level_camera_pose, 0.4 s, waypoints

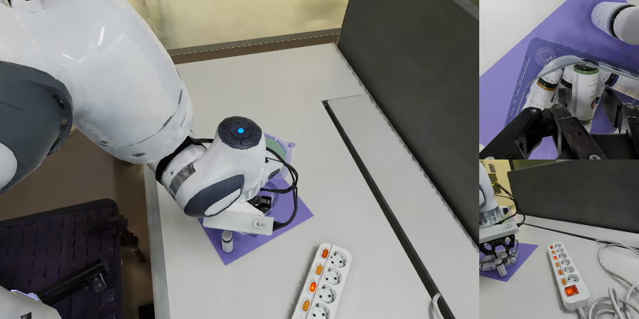R 2 735 417, 0 99 13, -99 -2 16, 38. Camera 779, 0 78 62, 100 0 0
R500684354500599513401498516038

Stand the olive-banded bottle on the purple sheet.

R501684354503599512401500517038
